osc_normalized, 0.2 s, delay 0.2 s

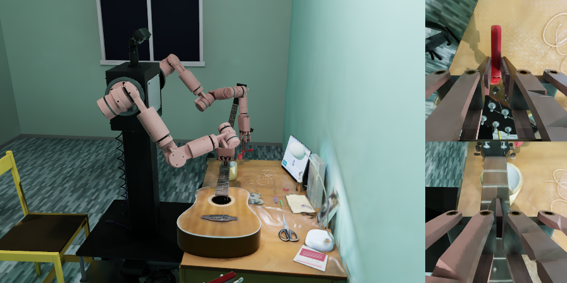R 398 -37 118, -2 64 -77, 100 3 0, 0. L 489 233 92, 8 -12 -99, 52 -84 14, 13. Camera 514 -1777 867, -10 93 -34, 99 10 0

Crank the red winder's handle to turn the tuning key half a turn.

[0.000, 0.000, 0.000, 0.000, 0.000, 0.000, 1.00, -0.009, -0.009, -0.002, 0.000, 0.000, 0.000, 1.00]
